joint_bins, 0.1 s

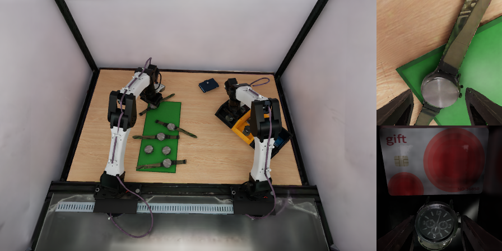R joints 11 124 90 -52 10 57, 421 -253 22, 11 -16 -98, -73 -69 3, 47. L joints -12 141 121 -67 2 16, 474 190 29, 5 -3 -100, -48 -88 0, 56. Camera -203 19 972, 50 -2 -87, 1 -100 3

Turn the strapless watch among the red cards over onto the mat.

128 128 129 127 128 128 103 128 127 128 128 128 128 153
